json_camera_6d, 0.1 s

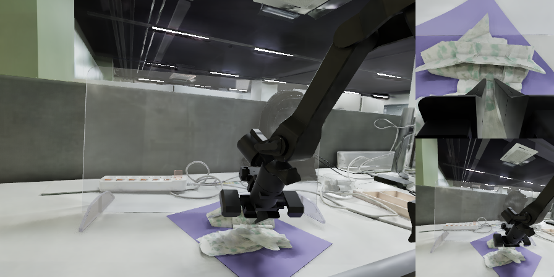R 114 205 514, -11 79 61, 99 5 12, 9. Camera 270, 5 -100 -8
{"arm": {"position": [0.114, 0.205, 0.514], "rotation": [-0.063, -0.614, 0.787, 0.992, 0.049, 0.117], "gripper": 0.009}}

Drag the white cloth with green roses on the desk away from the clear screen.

{"arm": {"position": [0.115, 0.205, 0.514], "rotation": [-0.063, -0.613, 0.788, 0.992, 0.048, 0.117], "gripper": 0.000}}
